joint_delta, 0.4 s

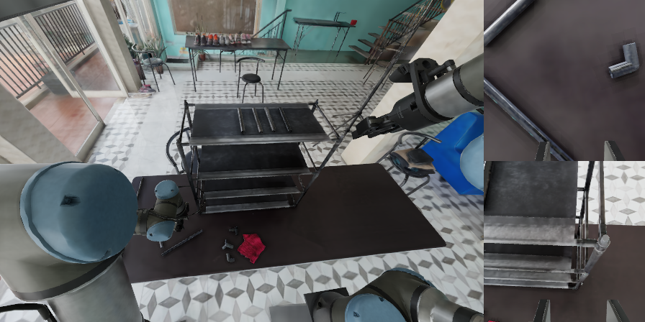R joints -74 -59 -103 -81 84 12, 400 -403 659, 48 1 -88, 3 -100 0, 45. L joints -92 -118 -133 -21 89 -76, 417 196 102, 0 1 -100, 96 -29 0, 44. Camera 75 1 952, 64 -12 -76, -12 -99 6

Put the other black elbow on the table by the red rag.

R500500500500500500501 L522461605437498373501
